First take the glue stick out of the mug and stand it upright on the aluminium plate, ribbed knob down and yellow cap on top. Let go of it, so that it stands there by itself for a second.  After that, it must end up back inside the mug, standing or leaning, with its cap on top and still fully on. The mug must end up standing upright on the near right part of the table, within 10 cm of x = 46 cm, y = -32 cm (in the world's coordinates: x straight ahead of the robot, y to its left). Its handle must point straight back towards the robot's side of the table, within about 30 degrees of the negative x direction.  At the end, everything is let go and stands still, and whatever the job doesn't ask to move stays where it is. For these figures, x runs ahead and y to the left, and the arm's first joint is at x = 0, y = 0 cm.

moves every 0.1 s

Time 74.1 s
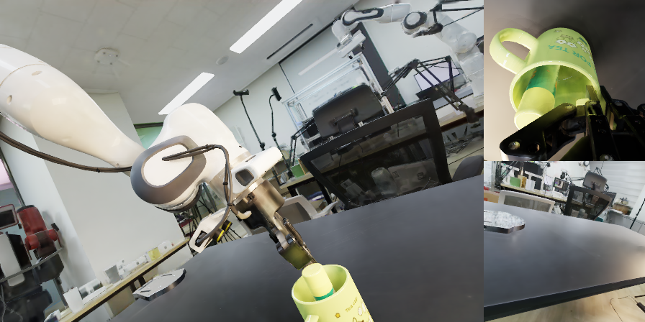C497 R510551345523597493513504599008e407415335

R502501500501503500493
hold
hold
R500501500500501500519
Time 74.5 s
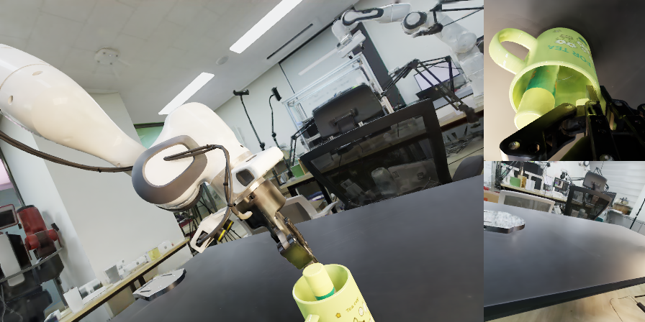C497 R511551345523597493515504599008e407415335

R500501500500501500519
R499501500500500500519
R499500500500500500509
R499492500
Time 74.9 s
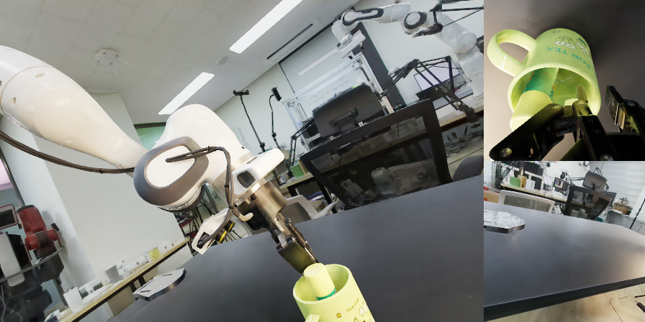C497 R511552345523597493515504599027e407416336

R499485500
R497475500
R494466499
R488456500
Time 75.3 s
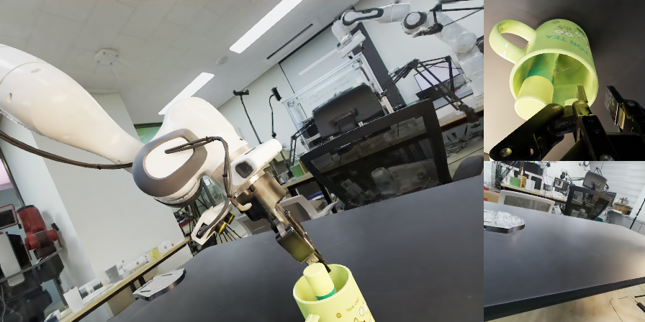C497 R513547345525597492516504599027e405414335

R484449501
R479447500
R475448499
R475464498501499503500
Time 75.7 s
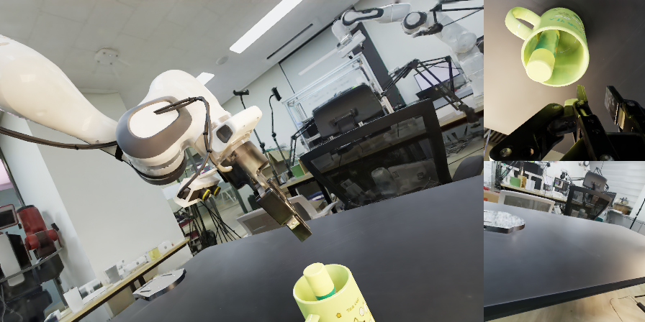C497 R512532346526596491516504599027e399408330

R477481497501499503500
R480494496501499503500
R484500495500499503500
R486501495
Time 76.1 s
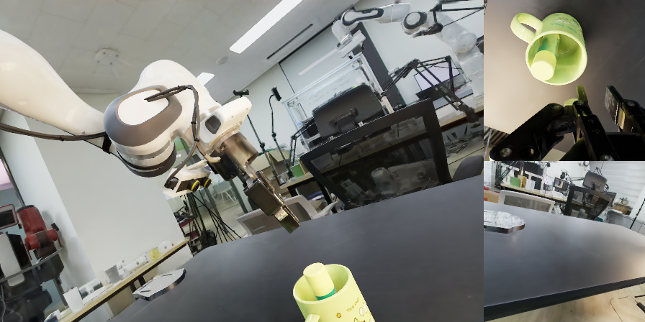C497 R510529346525597493516503599027e396405325

R488500496
R489499498
R492498499
R495498500
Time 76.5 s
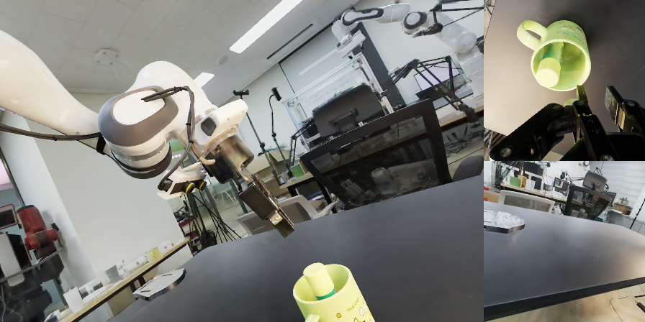C497 R507529346524597492515504599027e396404323

R498498500
hold
hold
R502501500
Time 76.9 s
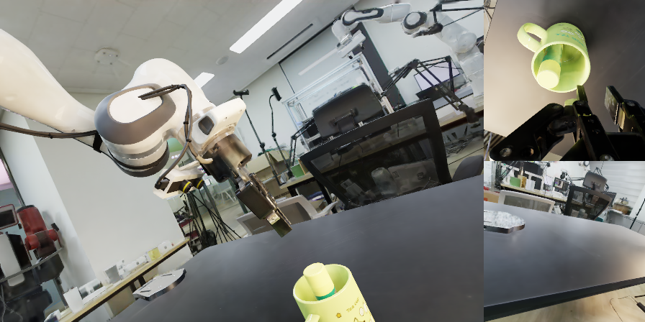C497 R507529346523597493515503599027e395404322

R502501500
R502501500
R502501500
R502501500
R502501500
R502501500
R502501500
R502501500
R502501500
R502500501
R502499501
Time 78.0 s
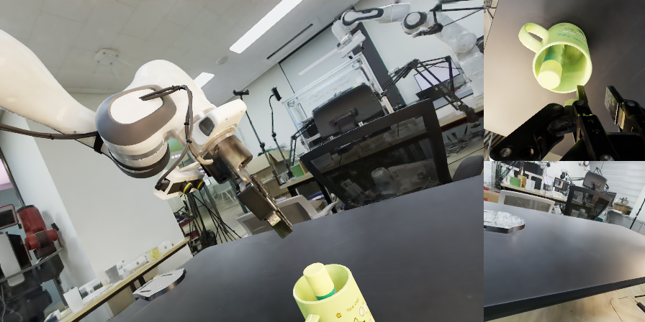C497 R507529345523597492515504599027e395404323

R502499501
hold
hold
hold
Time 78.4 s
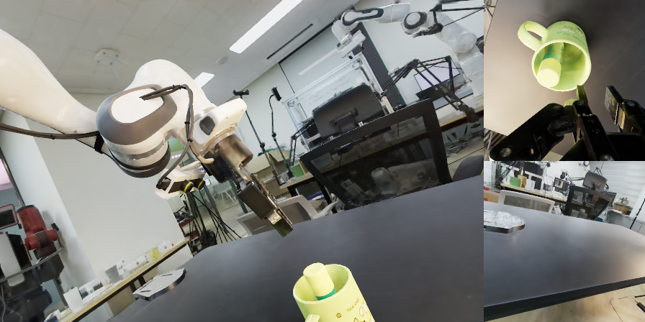C497 R507529345523597492515504599027e395404323

hold
hold
hold
hold
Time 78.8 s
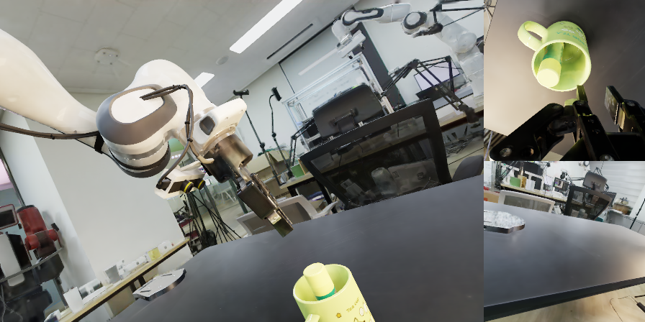C497 R507529345523597492515504599027e395404323

done
